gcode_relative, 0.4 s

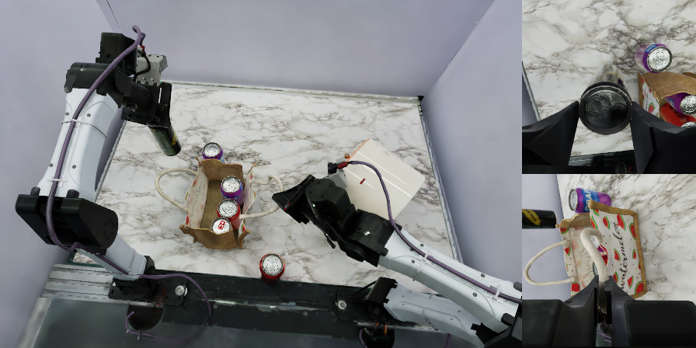R 217 -29 201, 70 49 -52, -13 -63 -77, 9. L 375 301 265, 53 -9 -85, -11 -99 3, 57. Camera -83 5 855, 48 2 -88, 8 -100 2

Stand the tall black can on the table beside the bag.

T1 G91 G1 X0.0 Y0.0 Z0.0 A0.0 B0.0 C0.0 S5.6
T2 G91 G1 X3.3 Y22.7 Z-40.8 A1.3 B1.1 C0.4 S15.8
